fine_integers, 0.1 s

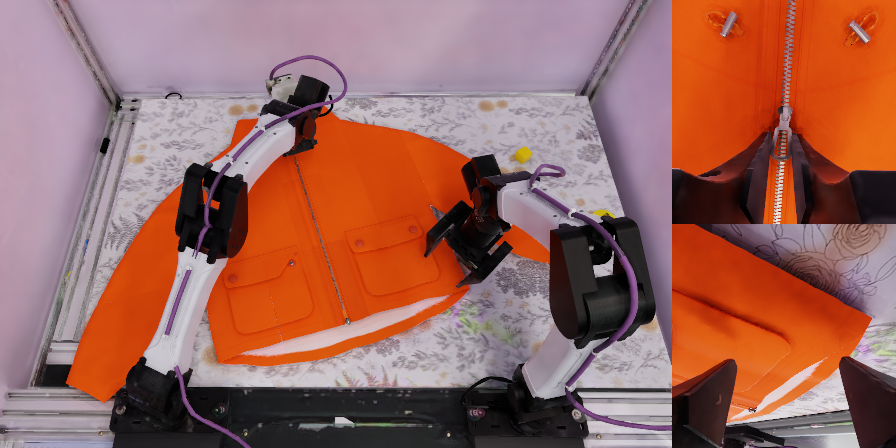R 270 -193 51, 5 16 -99, -69 -71 -15, 80. L 569 125 41, 60 25 -76, 37 -93 -2, 15. Camera -173 0 971, 50 2 -86, 1 -100 -2
26960,-19326,5113,-27565,11121,210,7963,56902,12533,4112,-27659,-5144,-10244,1484

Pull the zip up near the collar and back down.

26407,-18606,4847,-28644,9031,118,8044,56809,12369,4126,-27825,-4966,-10185,0
